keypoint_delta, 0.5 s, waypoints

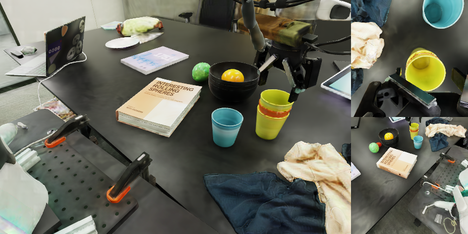R 237 263 447, 1 100 -1, -45 1 90, 89. Camera 401, -1 59 81, 100 2 0

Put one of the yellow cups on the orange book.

R513528506501501500493498505
